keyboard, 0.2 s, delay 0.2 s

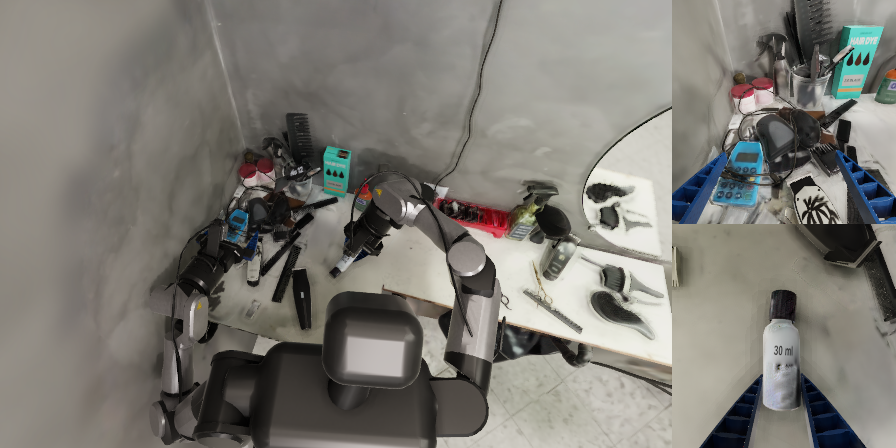R 69 1055 538, -37 91 -19, -78 -20 59, 34. L -253 965 567, 31 27 91, 95 0 -32, 101. Camera 1081, 2 85 52, 100 -2 0

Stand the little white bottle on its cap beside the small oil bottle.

R> d8 r21 w13 i11 q2 l8 x34
